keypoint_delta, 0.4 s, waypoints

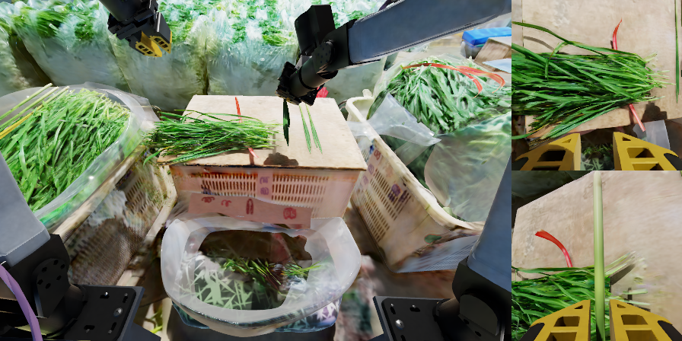R 80 250 561, -29 64 71, 88 47 -6, 8. L -207 127 520, 32 85 42, 94 -34 -5, 17. Camera 404, 0 69 72, 100 0 0

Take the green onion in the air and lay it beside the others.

R552515546501494505493489507 L499496494506498498498501500
